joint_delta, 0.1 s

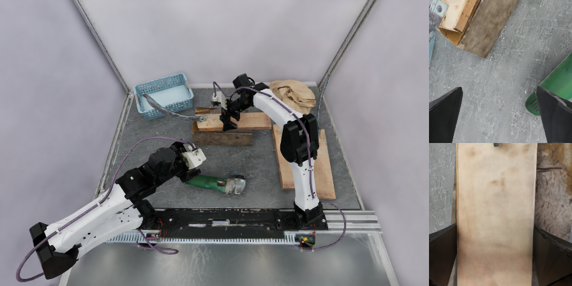R joints 26 129 115 -52 -39 -55, 421 -4 117, 0 71 -71, 100 0 0, 81. L joints -47 42 34 -24 -9 27, 206 139 176, 67 -52 -53, -74 -50 -45, 86. Camera -113 13 855, 49 3 -87, 1 -100 -3

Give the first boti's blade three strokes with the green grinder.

R500513504491514500459 L407551529446461531500
